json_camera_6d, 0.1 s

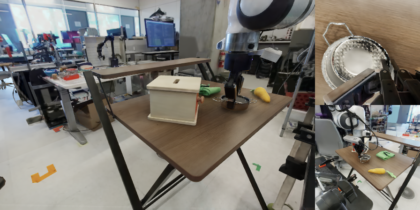R 249 -3 518, 3 93 37, -61 31 -73, 9. Camera 229, -3 -92 -38
{"arm": {"position": [0.249, -0.003, 0.518], "rotation": [0.792, 0.200, -0.577, -0.610, 0.312, -0.729], "gripper": 0.009}}

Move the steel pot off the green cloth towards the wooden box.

{"arm": {"position": [0.245, -0.006, 0.525], "rotation": [0.787, 0.218, -0.577, -0.616, 0.322, -0.719], "gripper": 0.000}}
